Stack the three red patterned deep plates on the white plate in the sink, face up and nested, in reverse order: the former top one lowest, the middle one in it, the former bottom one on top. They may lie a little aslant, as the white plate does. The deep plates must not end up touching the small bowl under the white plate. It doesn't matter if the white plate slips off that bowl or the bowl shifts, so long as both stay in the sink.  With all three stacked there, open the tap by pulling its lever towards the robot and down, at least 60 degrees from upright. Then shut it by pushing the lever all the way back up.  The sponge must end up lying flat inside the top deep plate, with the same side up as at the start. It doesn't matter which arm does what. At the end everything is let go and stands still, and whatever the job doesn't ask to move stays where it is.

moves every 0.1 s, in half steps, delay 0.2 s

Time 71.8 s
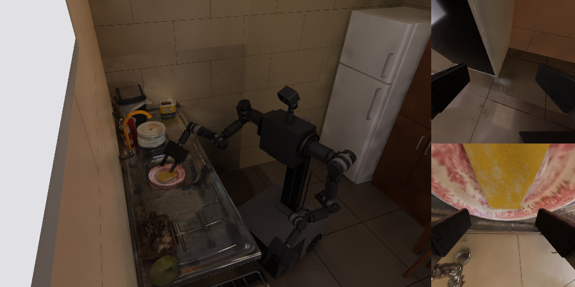C534 R421778596448568448570499428086e498771671 L574864476442568455439500579086e676813547 E488530

R498490504
hold
hold
hold
hold
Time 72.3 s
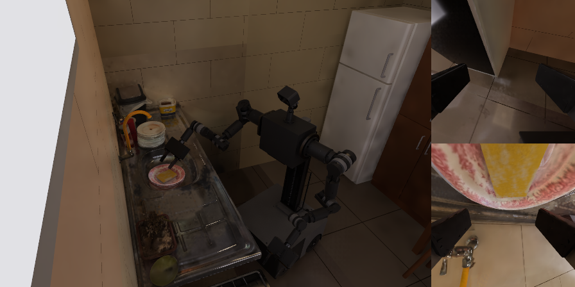C534 R421774598442562448567500426086e499774673 L574864476442568455439500579086e676813547 E488530

R494492504498502504460
R488484507497504505460
R473470516495506511471
R460458523490510515484
R449442533485516522494
R440432538485518526500
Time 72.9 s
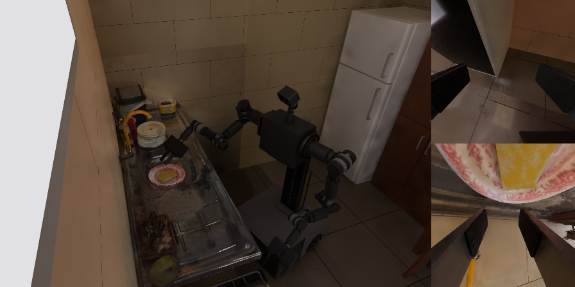C534 R415768601434555448563501422037e498775675 L574864476442568455439500579086e676813547 E488530

R434428539484518528500
R434426541483518527500
R435428542483518527500
R436428540484518528500
R447442532487516523500
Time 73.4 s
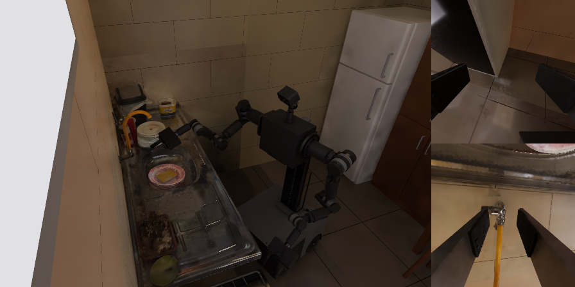C534 R399750611417530454549502413035e497776678 L574864476442568455439500579086e676813547 E488530

R457452528490512517500
R472466517494508513500
R484480510497506507500
R493492505
R497496501
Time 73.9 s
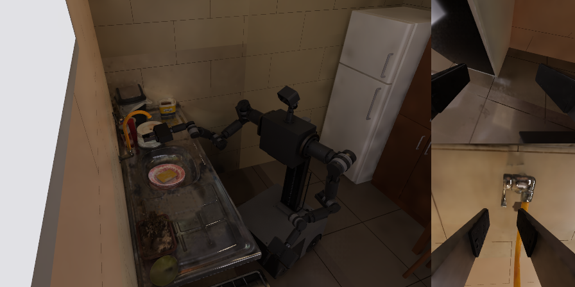C534 R387738618408510462538501407035e496776680 L574864476442568455439500579086e676813547 E488530

hold
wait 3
B505500500
B510500500
B514499500
B517499500
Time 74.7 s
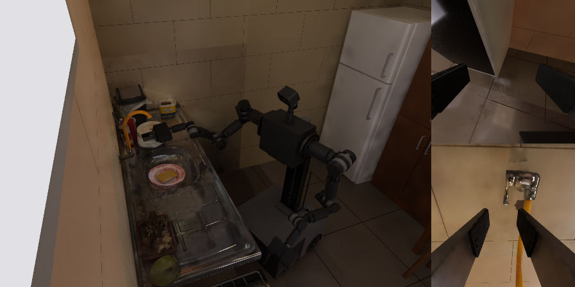C534 R386737619408510463537501407035e496776679 L574864476442568455439500579086e676813547 E488530

B518499500
B519500500
B519500500
B519500500
B518499500
